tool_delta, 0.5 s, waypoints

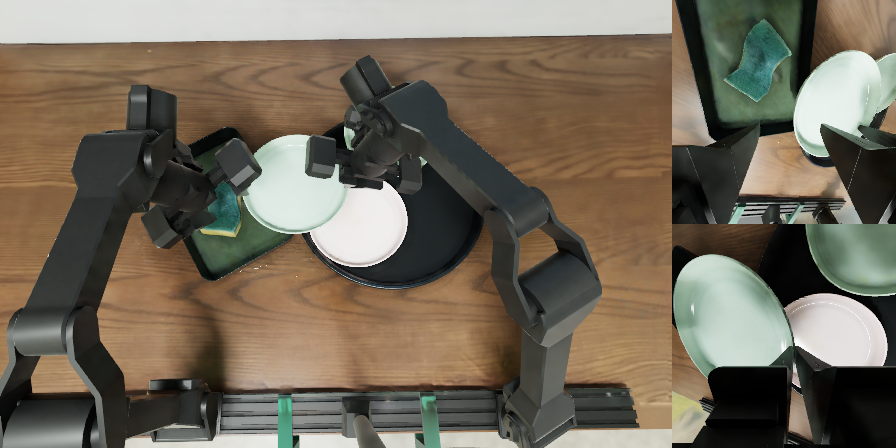R 19 673 306, -34 94 1, 94 34 -3, 1. L -173 630 251, 29 94 18, 79 -34 51, 64. Camera 781, 0 95 33, 100 0 0

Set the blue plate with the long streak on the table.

R503490504501499498499 L500500500500500500502
